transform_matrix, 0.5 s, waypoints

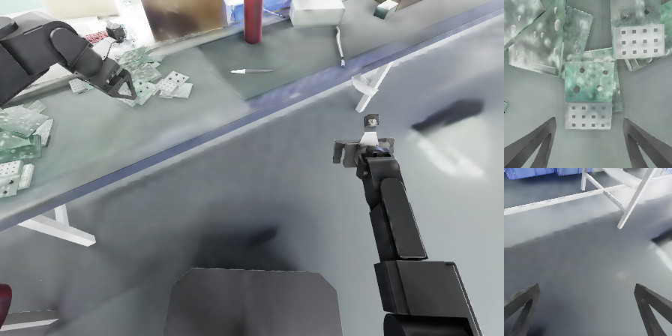R 607 -269 -82, 83 -10 -55, -2 -99 15, 99. L 649 356 45, 28 -17 -94, -50 -87 1, 70. Base. Camera 216 26 437, 50 0 -87, 3 -100 2
right matrix: 0.554 -0.017 0.833 0.607 0.115 -0.989 -0.097 -0.269 0.825 0.150 -0.545 -0.082; gripper: 0.099
left matrix: 0.820 -0.497 0.282 0.649 -0.468 -0.868 -0.168 0.356 0.329 0.006 -0.944 0.045; gripper: 0.070
base: 0.000 0.000 0.000

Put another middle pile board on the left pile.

right matrix: 0.553 -0.017 0.833 0.607 0.115 -0.989 -0.097 -0.269 0.825 0.150 -0.545 -0.082
left matrix: 0.789 -0.516 0.333 0.658 -0.492 -0.856 -0.160 0.351 0.368 -0.038 -0.929 0.046
